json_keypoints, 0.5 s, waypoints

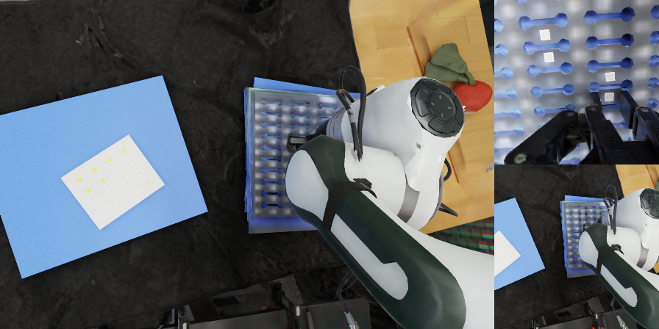R 548 -51 57, 0 0 -100, 0 100 0, 21. Camera 448 238 720, 10 -25 -96, 5 -96 26
{"arm": {"points": [547.8, -51.2, 176.8, 547.6, -71.3, 56.7, 547.6, -30.4, 56.9]}}

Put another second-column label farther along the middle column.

{"arm": {"points": [548.3, -52.5, 176.9, 548.2, -62.5, 56.9, 548.2, -42.5, 56.9]}}
